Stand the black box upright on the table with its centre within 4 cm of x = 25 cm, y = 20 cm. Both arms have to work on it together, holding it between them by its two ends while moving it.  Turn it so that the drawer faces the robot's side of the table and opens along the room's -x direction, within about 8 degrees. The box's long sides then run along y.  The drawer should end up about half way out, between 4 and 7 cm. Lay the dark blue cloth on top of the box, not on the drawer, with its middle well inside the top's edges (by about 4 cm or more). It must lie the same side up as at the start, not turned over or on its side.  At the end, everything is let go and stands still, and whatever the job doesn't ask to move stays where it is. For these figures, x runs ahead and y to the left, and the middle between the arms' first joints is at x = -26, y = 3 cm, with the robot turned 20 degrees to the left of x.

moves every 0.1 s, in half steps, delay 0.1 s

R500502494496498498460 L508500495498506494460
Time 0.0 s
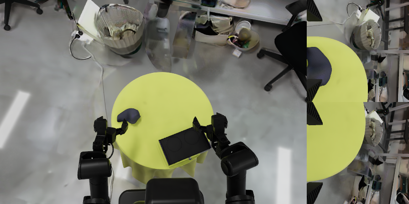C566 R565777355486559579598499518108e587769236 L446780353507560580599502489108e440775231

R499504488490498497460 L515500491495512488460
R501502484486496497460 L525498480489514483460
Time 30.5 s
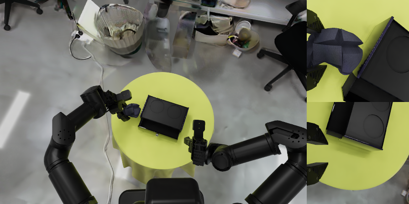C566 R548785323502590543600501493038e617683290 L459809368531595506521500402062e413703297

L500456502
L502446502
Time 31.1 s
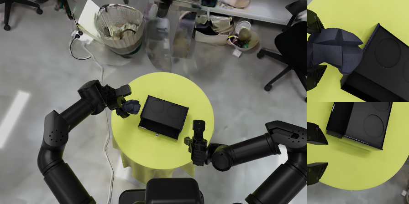C566 R548785323502590543600501493038e617683290 L461792368530595505519500402062e411694296

L559448508502514500500e521490513
L571462507500516498500e531500518
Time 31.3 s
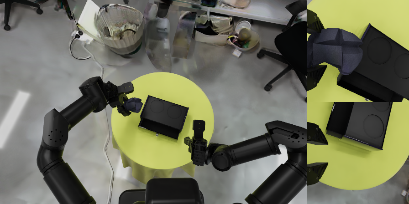C566 R548785323502590543600501493038e617683290 L466786369529595505514501401062e413692297

L552482504500510496500
L550490502500508498500
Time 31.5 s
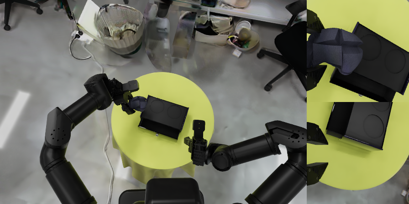C566 R548785323502590543600501493038e617683290 L471784369531595503510500401062e415692298

L560492502500510500500
L554494498500510500500
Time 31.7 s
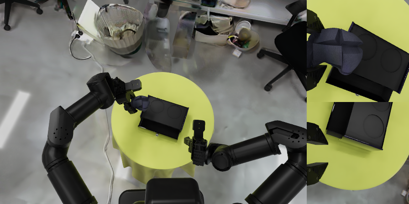C566 R548785323502590543600501493038e617683290 L477783369530595502507500400062e418691299

L552496498500508498500
L560500498500510498500
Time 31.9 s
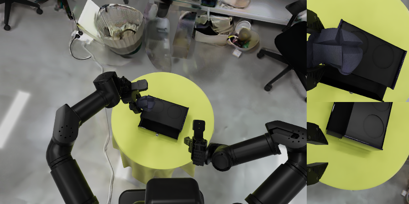C566 R548785323502590543600501493038e617683290 L480783369530595502505500400062e422691301

L554498496500508498500
L552500496500508500500
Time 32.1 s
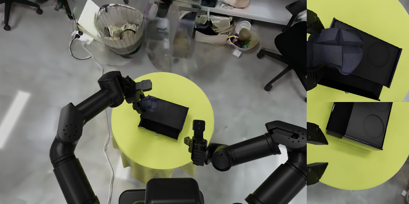C566 R548785323502590543600501493038e617683290 L487782368531595500500500400062e425692302

L562504496500508500500
L556502492500508498500e527516510
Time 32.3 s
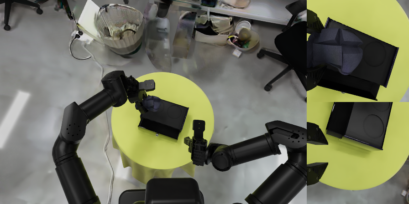C566 R548785323502590543600501493038e617683290 L492783368530595499498500400062e428692303

L550508495500506498500e525522508
L562514494500506498500
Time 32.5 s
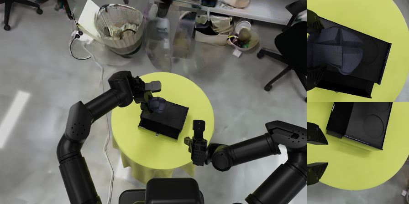C566 R548785323502590543600501493038e617683290 L496783368531595499496501400062e431694304

L554512492500506498500
L540518495500504500500
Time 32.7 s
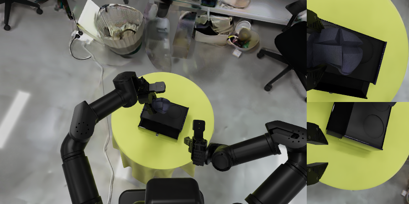C566 R548785323502590543600501493038e617683290 L501784367531595498494500400062e433695305

L534526500500504500500
L544532493500506500500
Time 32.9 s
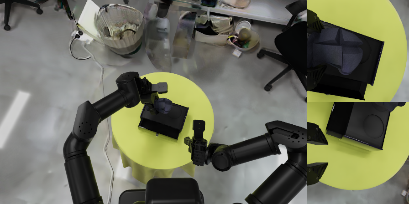C566 R548785323502590543600501493038e617683290 L504786367531595498493501400062e436696306

L524520496
L514518499e506526502
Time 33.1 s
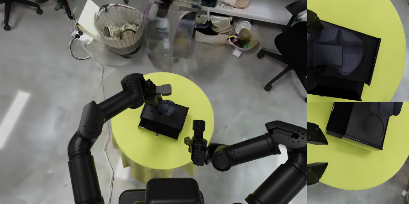C566 R548785323502590543600501493038e617683290 L508789366530595498491500400062e439698306

L510520501e506528502
L514524495
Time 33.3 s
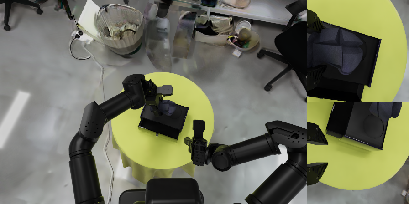C566 R548785323502590543600501493038e617683290 L508790367530595498491501400062e440700307

L510520497498502498500
L512516497
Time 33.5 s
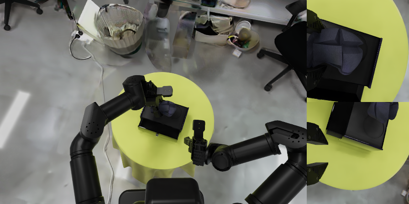C566 R548785323502590543600501493038e617683290 L508793367530595498491500400062e440702307

L508516497
L508516499
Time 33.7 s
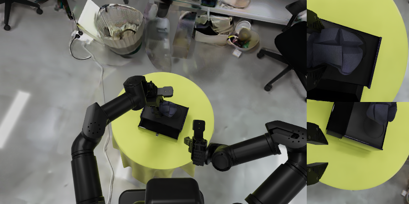C566 R548785323502590543600501493038e617683290 L509794366531595497490500400062e441703307

L508518499
L506512498
